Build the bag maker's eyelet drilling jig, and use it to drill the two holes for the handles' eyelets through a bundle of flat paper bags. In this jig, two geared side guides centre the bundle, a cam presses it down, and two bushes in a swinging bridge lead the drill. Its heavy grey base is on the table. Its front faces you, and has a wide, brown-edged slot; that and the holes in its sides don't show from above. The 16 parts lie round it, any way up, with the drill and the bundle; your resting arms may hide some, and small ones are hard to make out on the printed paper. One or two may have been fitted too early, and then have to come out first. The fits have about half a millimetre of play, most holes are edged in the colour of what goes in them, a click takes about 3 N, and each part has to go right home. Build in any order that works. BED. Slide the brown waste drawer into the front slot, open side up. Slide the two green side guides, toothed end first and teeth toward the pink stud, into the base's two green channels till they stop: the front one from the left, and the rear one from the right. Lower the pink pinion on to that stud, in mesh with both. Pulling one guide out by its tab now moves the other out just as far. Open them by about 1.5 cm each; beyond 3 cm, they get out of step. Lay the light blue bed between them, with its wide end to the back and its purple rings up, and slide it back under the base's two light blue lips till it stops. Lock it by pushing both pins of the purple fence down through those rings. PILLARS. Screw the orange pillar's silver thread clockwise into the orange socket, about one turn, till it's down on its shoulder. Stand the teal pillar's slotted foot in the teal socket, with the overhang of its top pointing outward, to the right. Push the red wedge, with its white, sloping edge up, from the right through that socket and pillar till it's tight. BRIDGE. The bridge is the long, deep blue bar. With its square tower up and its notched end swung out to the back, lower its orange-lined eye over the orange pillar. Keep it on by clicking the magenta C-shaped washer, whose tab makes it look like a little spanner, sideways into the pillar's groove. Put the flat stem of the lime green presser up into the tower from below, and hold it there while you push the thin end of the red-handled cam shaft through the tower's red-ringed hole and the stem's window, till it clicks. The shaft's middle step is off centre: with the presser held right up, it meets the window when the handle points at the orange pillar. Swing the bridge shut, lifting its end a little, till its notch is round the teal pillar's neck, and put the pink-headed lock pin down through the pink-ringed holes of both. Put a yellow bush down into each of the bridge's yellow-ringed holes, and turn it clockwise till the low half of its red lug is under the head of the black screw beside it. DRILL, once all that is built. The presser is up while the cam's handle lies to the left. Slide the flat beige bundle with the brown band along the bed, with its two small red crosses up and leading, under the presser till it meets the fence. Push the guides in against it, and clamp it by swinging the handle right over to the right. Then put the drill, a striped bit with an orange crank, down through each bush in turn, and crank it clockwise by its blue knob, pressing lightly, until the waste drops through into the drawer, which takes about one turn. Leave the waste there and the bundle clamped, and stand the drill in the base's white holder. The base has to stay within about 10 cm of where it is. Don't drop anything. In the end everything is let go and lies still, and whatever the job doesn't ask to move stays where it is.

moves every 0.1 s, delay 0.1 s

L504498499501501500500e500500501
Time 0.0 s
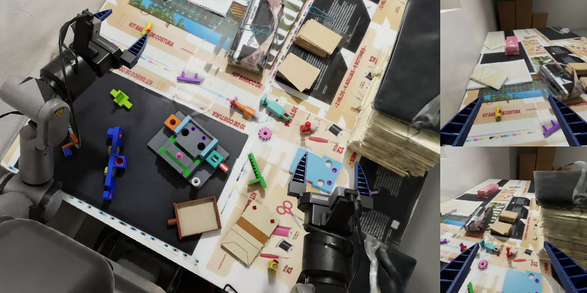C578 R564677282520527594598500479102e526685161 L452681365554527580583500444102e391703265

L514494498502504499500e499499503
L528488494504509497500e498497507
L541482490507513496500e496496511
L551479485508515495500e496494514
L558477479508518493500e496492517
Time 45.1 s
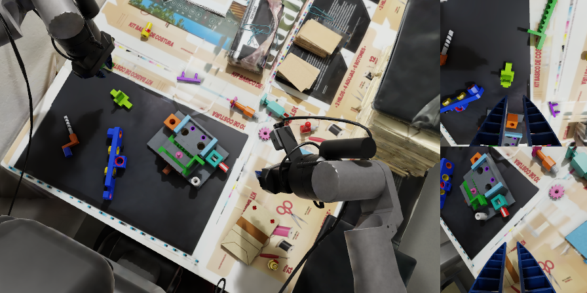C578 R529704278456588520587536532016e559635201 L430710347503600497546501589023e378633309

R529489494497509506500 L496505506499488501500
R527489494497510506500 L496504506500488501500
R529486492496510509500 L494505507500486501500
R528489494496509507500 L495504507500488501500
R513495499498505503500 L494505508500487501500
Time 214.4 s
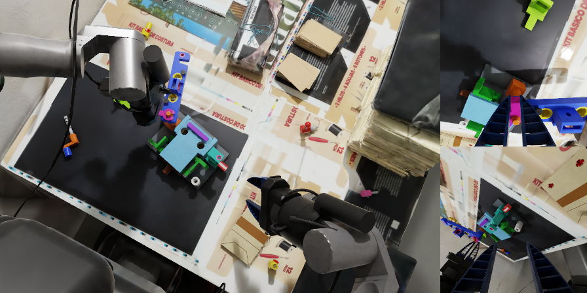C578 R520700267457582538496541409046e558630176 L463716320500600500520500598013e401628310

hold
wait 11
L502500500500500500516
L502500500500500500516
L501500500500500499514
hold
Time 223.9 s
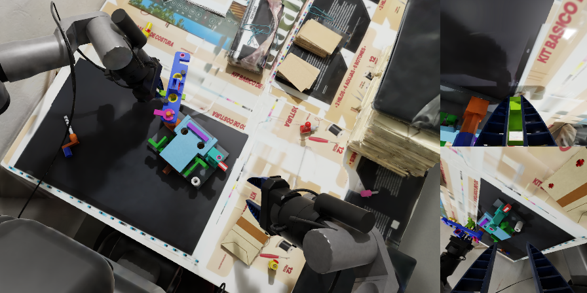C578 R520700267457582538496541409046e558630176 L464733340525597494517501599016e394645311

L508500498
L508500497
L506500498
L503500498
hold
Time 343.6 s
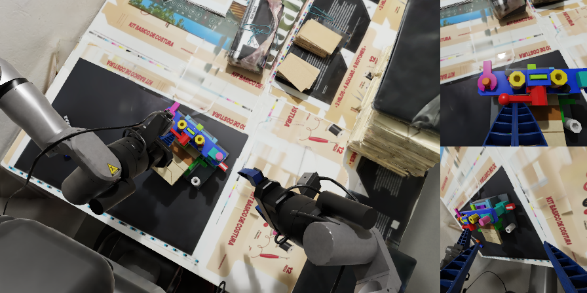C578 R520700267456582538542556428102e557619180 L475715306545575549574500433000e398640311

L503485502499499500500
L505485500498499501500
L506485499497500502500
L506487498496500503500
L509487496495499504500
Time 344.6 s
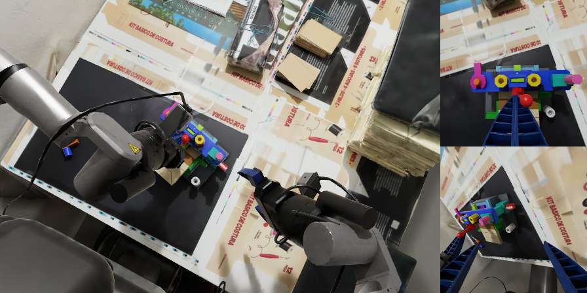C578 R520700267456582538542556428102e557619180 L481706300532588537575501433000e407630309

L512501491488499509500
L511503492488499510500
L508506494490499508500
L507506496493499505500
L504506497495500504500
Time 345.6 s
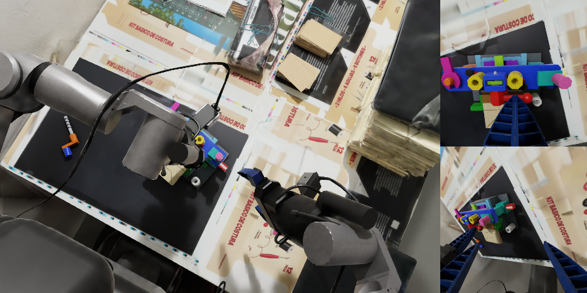C578 R520700267456582538542556428102e557619180 L487711295514598516574500433000e418632306

L500503500
L500502500
hold
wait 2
L492485498501497500530
L483470496501494501530
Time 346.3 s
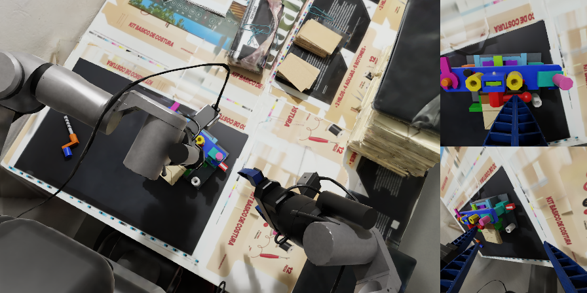C578 R520700267456582538542556428102e557619180 L486711294513598516575500434004e417632306

L474477500502491502522
L468495503503488503505
L471504503503490504500
L471507503503490504500
L467509504503488503500
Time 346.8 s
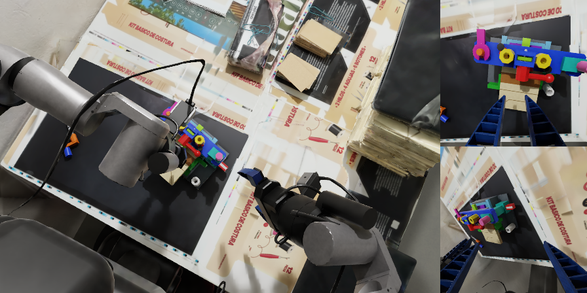C578 R520700267456582538542556428102e557619180 L473706294505598521585506448030e412628307

L471508504503490503500
L471508504503490503500
L467509504504488503500
L470508504503489503500
L471508504504490503500
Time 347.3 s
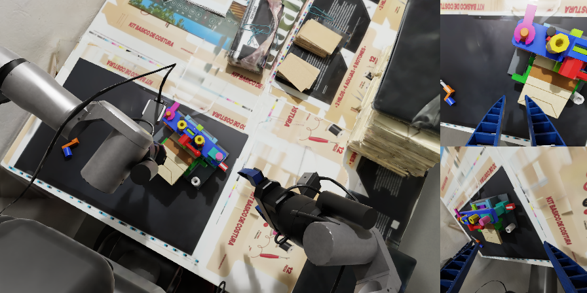C578 R520700267456582538542556428102e557619180 L458710296496596527594513468030e407628309

L467509505505488503500
L471508503504490503500e493495501
L471508503504490503500e493493500
L468508505506488502500
L471508504505490502500
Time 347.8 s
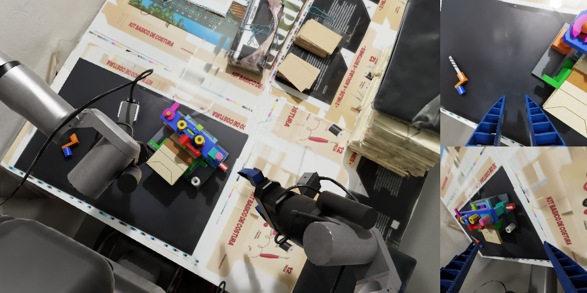C578 R520700267456582538542556428102e557619180 L443715298486594532598519489030e403628310

L470508503504490503500
L466509504506488503500
L471508503505491502500e495495500
L471508503505491502500e496495500
L467507506507489502500
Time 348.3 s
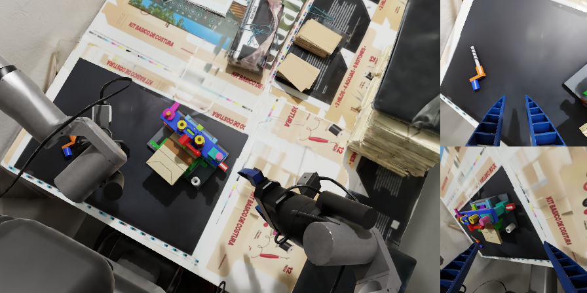C578 R520700267456582538542556428102e557619180 L428719299476590537597522509030e400629310

L470508503506490502500
L470509502505491502500
L470509503506490501500
L470508503506490502500
L483505502503495501500
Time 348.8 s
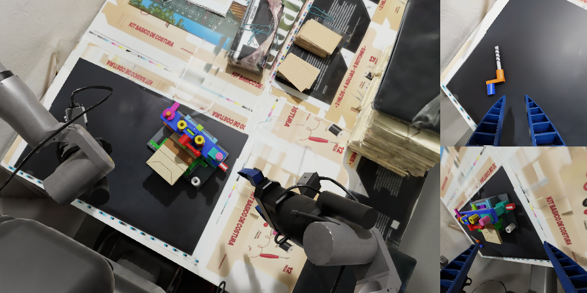C578 R520700267456582538542556428102e557619180 L413723301467585542593522530030e396632311

L487506503502497501500
L487508504502497500500
L486508504502497501500
L489506503502497501500
L492505502
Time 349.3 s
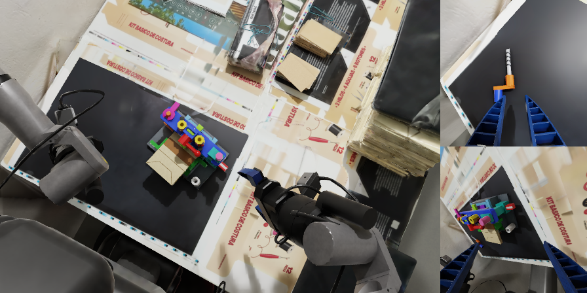C578 R520700267456582538542556428102e557619180 L407727303463582543591521536030e393635311

L493505502501498500500e491509500
L493504503e490510500
L493504502501498500500
L494503502
L495503502501498501500
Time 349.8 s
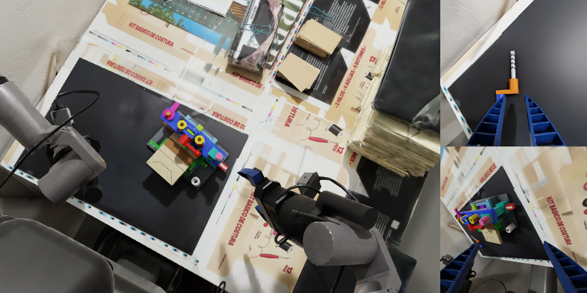C578 R520700267456582538542556428102e557619180 L403729304462582544590521539030e390638311

L497501501
hold
hold
hold
L496508504
L493515508
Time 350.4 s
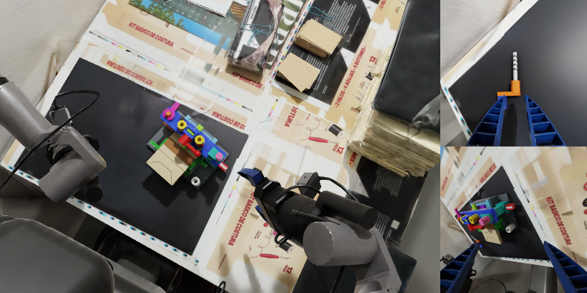C578 R520700267456582538542556428102e557619180 L402730305461581544589521541030e389639311

L491516508
L493509505e486513498
L495507504e485514497
L496508504
L496507504
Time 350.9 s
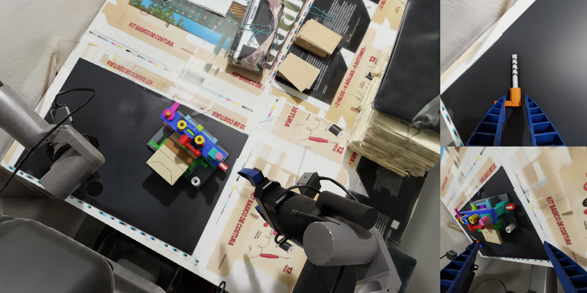C578 R520700267456582538542556428102e557619180 L400736308461581544589521540030e384644310

L496506504
L496506504e490508497
L497505503e489509497
L497504502
L497504503
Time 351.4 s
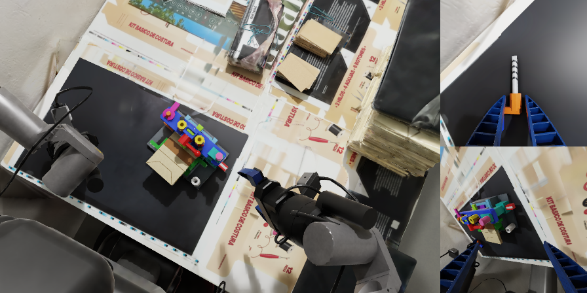C578 R520700267456582538542556428102e557619180 L398739309461581544589521540030e381647310

L498503503501500499478
L498501501501500500478
L499500500500500500487
L500500500500500500491
L500500500500500500491
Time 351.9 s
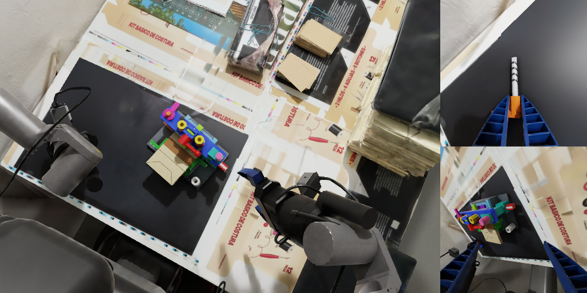C578 R520700267456582538542556428102e557619180 L398740310461581544589520541018e380647309

L500500500500500500491
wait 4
L500494500
L500487500
L501476501
L501468502
L502479502
L502492502
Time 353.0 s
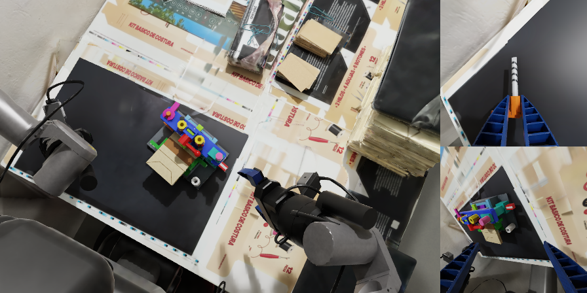C578 R520700267456582538542556428102e557619180 L397731309461581544589521541018e378642310

hold
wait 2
L502500501e500500500
L508501501499499498490e501501500
L516502500498498496490e503504500
L525502499497497494490e505507501
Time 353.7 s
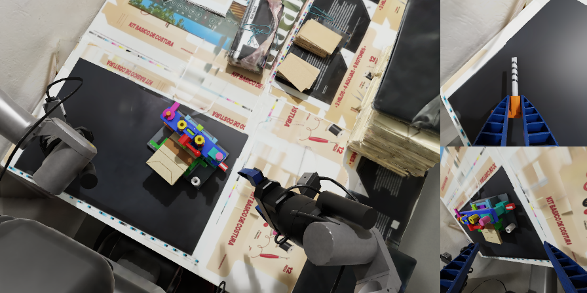C578 R520700267456582538542556428102e557619180 L399730310462582543589519541018e379642310

L533503498496496492490e507510501
L541502497495495490490e508512501
L546501495494494489490e509513500
L552498494492492487490e510514500
L556495492490491485490e509515499
